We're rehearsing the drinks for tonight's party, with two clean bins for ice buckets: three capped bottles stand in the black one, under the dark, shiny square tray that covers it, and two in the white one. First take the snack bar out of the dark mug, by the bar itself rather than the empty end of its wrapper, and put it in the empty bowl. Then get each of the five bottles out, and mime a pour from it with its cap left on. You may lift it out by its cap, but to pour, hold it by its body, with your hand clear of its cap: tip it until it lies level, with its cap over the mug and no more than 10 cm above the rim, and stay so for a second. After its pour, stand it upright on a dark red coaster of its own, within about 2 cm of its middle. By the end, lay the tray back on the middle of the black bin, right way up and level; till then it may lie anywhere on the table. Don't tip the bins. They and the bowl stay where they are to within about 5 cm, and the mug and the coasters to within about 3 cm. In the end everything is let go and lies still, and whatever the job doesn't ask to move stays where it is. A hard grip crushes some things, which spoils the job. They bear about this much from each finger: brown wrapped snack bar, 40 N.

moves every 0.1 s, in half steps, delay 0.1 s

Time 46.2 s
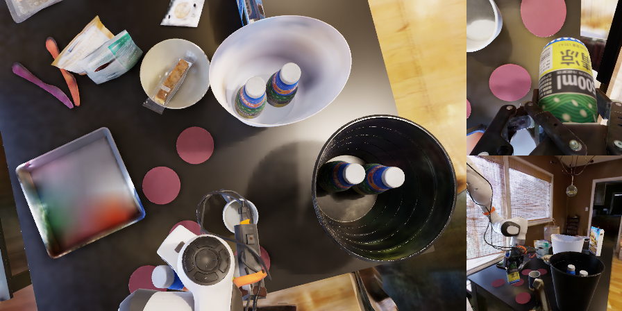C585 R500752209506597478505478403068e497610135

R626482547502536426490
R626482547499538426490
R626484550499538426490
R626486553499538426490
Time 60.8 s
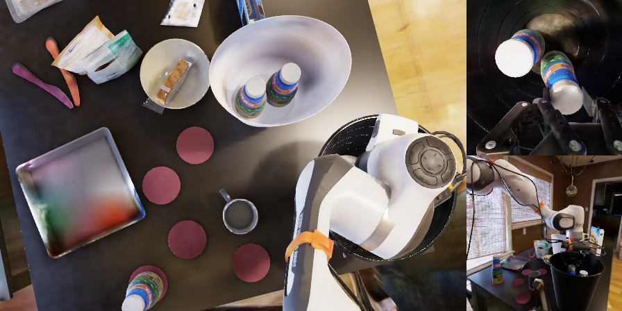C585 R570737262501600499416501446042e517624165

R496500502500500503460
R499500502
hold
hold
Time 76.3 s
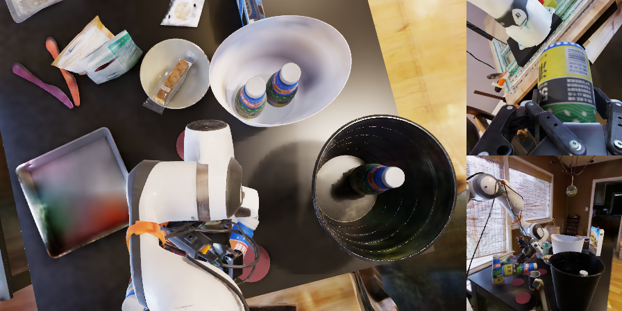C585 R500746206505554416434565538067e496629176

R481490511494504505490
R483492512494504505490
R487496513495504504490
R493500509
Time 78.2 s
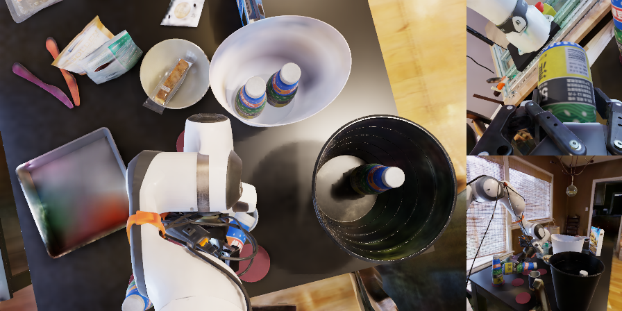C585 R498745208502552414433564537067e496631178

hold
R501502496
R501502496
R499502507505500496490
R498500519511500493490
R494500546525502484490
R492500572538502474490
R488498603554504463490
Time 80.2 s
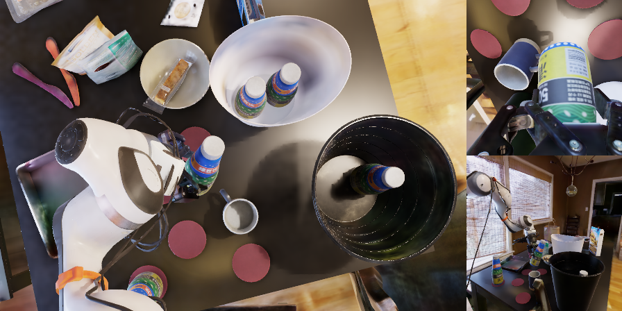C585 R492748266554584496479519596067e481627171

R485576613549500467490
R487584591534498476490
R487590571524496483490
R491582554515496491490
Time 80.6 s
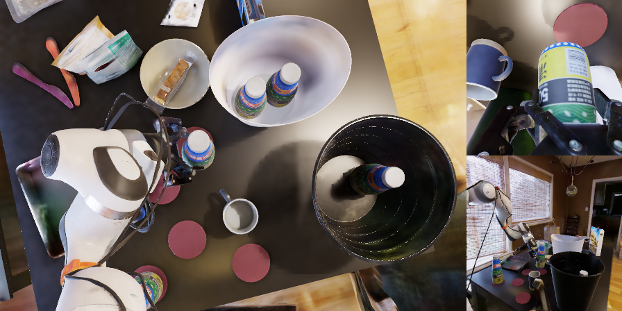C585 R491759275565575508483504598067e474635177

R491570544509494495490
R490550538508494496490
R490536535507492498490
R488524531507492498490
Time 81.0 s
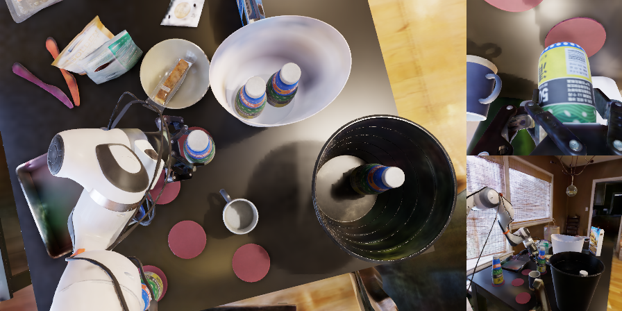C585 R491767277566575509484502599067e472641182

R489516530505492496490
R489512527505492496490
R489512527505492496490
R490512525505492496490
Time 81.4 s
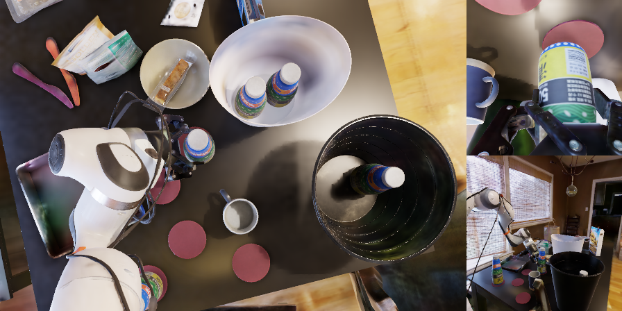C585 R491767278566575509484502599067e471642182

R490512525505492496490
R491512521504492498490
R493510515
R497506508
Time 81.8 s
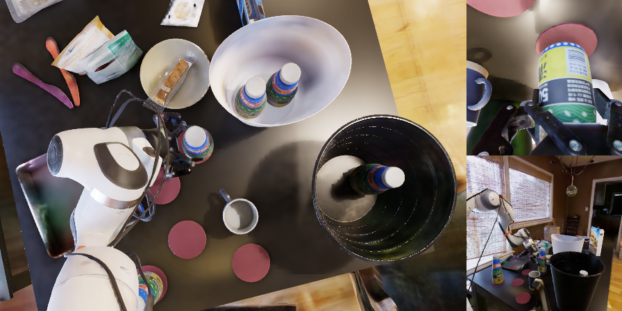C585 R490769280566574513481500598067e470643183

hold
hold
hold
hold
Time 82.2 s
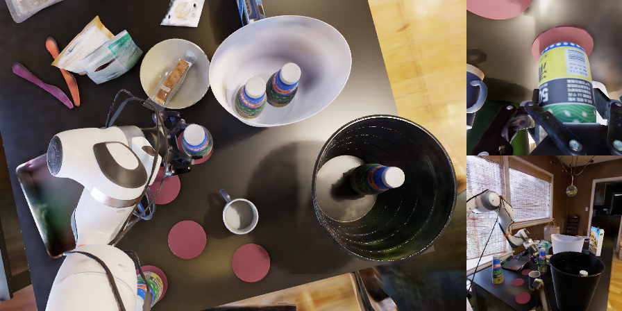C585 R490769281567573514480500598067e469644183

R500498497
R500498497
R500498497
R500498497
R500498497
R500498497
R500498497500502500517
R500498497500502500517
R500498497500502500517
R500498497500500500511
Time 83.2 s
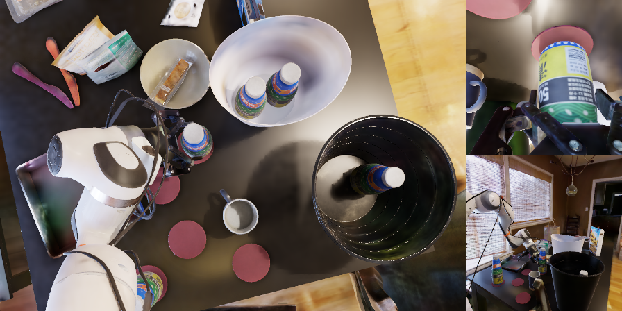C585 R490769281567573514480499598082e470644183

R501498496
R501500496
R501500496
R501500496
R501500496
R501500496
R501500496
R501500496
R498488496
R497476498
R494444498
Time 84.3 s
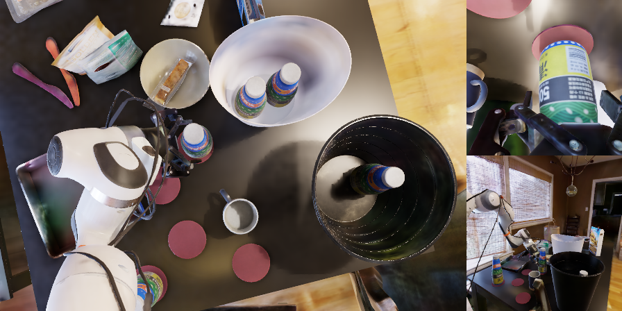C585 R490768281566573514480499598084e470643182

R491418495
R491382493494498501500
R489358489492496501500
R491340485485490506500
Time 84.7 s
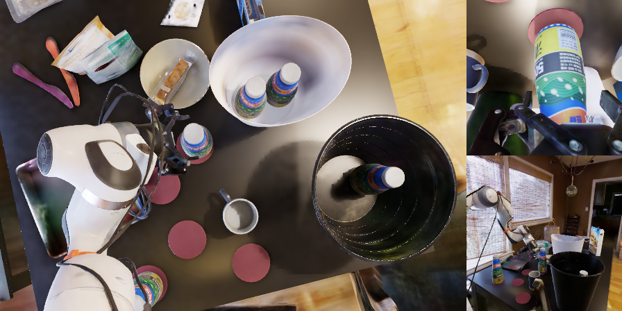C585 R489754283567573516479498598084e472636177

R490332480479486511500
R494328475471482518500
R495328474468478521500
R517350465468474525500
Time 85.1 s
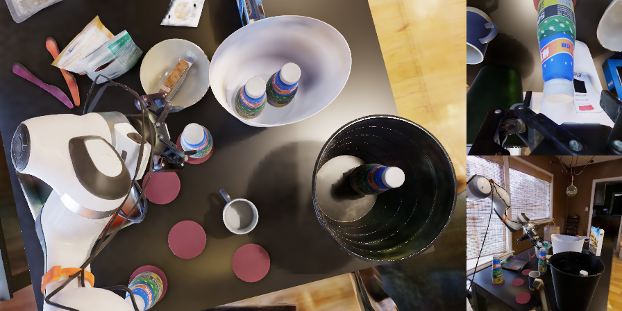C585 R488727282562577515471505596084e478626168

R536372460468470525500
R574416441468468525500
R600452423468468525500
R624484406469466527500
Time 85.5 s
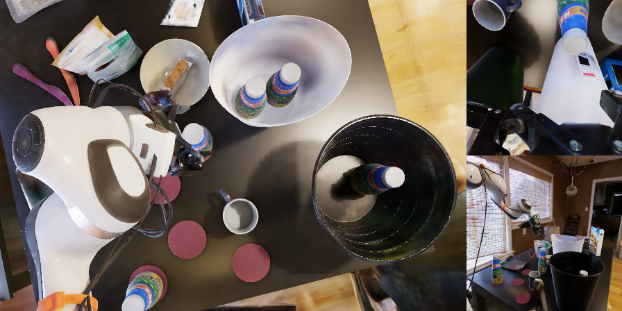C585 R498709277552585511457514589084e488617156

R635502402474464530500
R642510403478464531478
R646510404480462532478
R647508422483462532482
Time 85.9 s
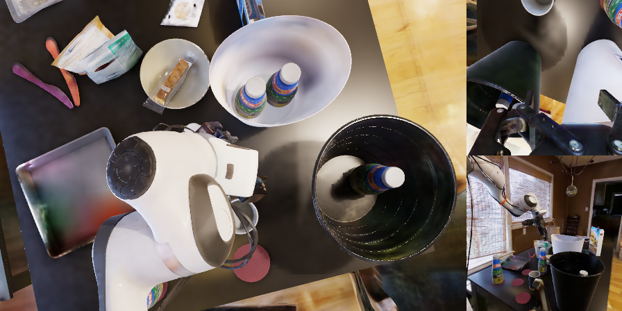C585 R522709262541591506442521579071e498612145

R647504442485462532492
R652502474487462530500
R660502500489460530500
R666504525491460528500
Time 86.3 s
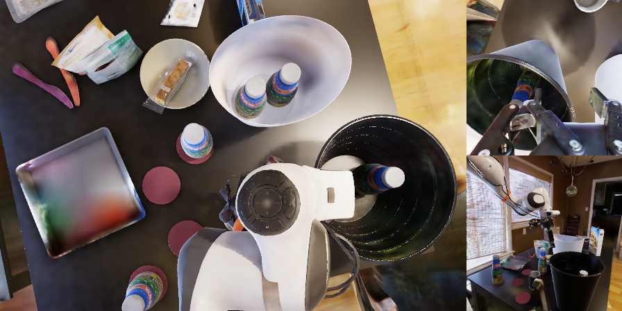C585 R546710252526597503426517565063e504611139

R676502544492460527500
R680508559492460524500
R679516563490460523500
R653534561488462521500
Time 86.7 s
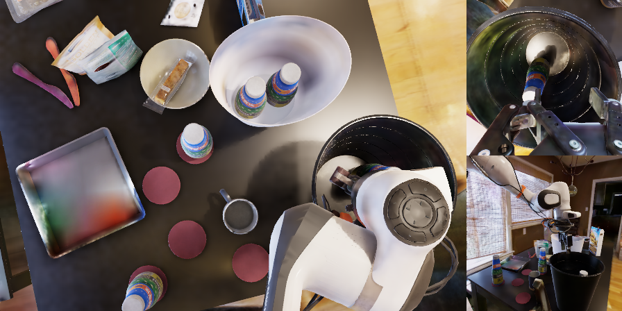C585 R572710253511599504414508550063e509614148

R630548558490464520500
R588560553492468517500
R553562549493474515500
R525544542497482510500
